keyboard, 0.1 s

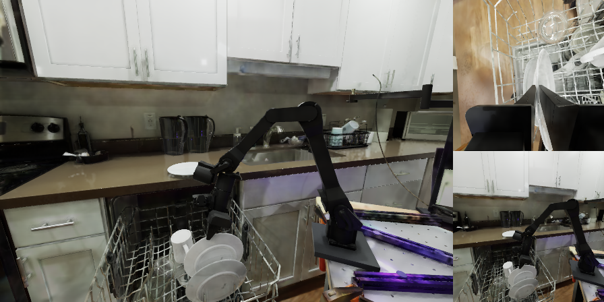R -54 377 488, -30 90 -32, -20 27 94, 3. Camera 301, 0 22 98, 100 0 0

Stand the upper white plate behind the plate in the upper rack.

> f6 w2 x3
